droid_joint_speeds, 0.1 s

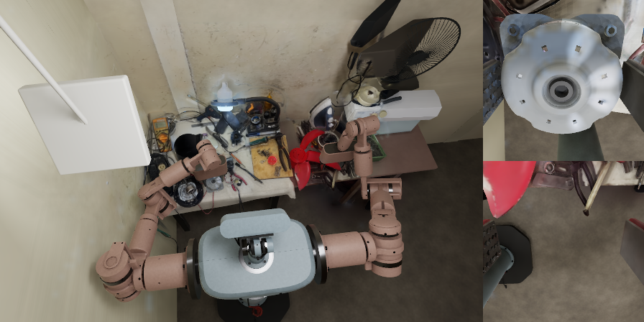R joints -52 64 89 -104 30 138 9, 429 -425 106, 3 -3 -100, 0 -100 3, 82. L joints 23 96 -23 -72 -60 106 -79, 440 133 63, -1 0 -100, 16 -99 0, 76. Camera -134 34 1344, 46 -3 -89, -11 -99 -2

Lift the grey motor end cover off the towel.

[0.00, 0.00, 0.00, 0.00, 0.00, 0.00, 0.00, 0.00, -0.33, 0.08, -0.19, -0.01, -0.25, 0.32, -0.13, 0.58]
